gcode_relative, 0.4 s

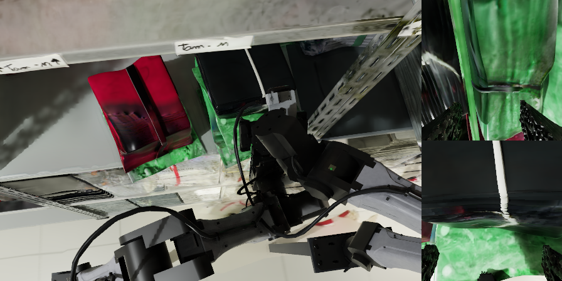R 297 -113 187, 74 11 -67, 8 -99 -8, 94. L 262 -107 100, 97 8 -23, -23 1 -97, 54. Camera 54 33 824, 31 -4 -95, -13 -99 0

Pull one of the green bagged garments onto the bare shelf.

T1 G91 G1 X5.5 Y2.2 Z-6.1 A0.2 B-0.1 C0.0 S94.0
T2 G91 G1 X10.5 Y2.2 Z0.0 A0.1 B0.1 C0.1 S54.6
